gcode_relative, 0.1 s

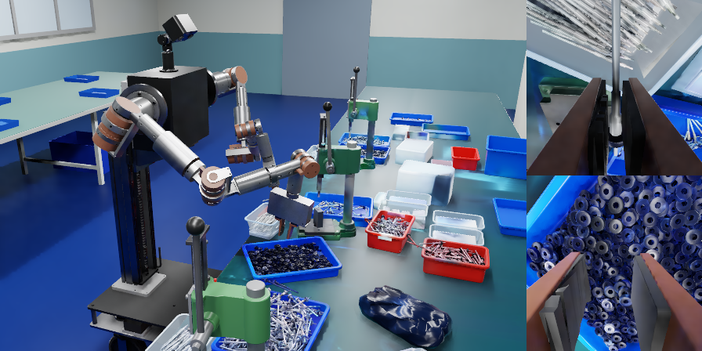R 485 -198 113, -17 5 -98, 98 -14 -17, 23. L 369 60 139, 24 7 -97, -37 93 -3, 7. Camera 941 -1677 885, -32 88 -34, 94 34 0

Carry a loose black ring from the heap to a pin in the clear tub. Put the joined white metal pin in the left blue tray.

T1 G91 G1 X10.1 Y-3.8 Z-13.0 A-0.2 B-3.7 C3.2 S22.1
T2 G91 G1 X12.4 Y24.6 Z-2.9 A-1.1 B2.1 C9.4 S0.0
